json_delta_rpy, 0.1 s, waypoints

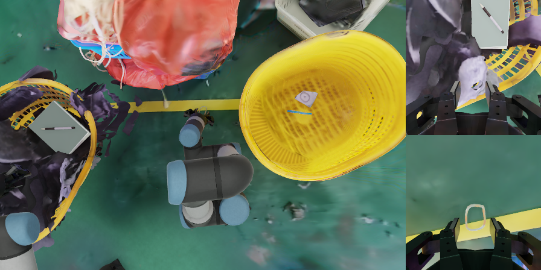R 408 -420 25, 30 -39 -87, 78 62 -1, 42. L 474 202 455, 5 -20 -98, 25 -95 20, 35. Camera 194 -284 1460, 9 -6 -99, -54 -84 0

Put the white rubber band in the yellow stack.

{"right": {"position": {"x": 1.6, "y": -1.0, "z": -1.8}, "rotation": {"roll": 0.2, "pitch": -0.2, "yaw": -0.4}, "grip": 0.49}, "left": {"position": {"x": 0.0, "y": -0.1, "z": -0.1}, "grip": 0.41}}
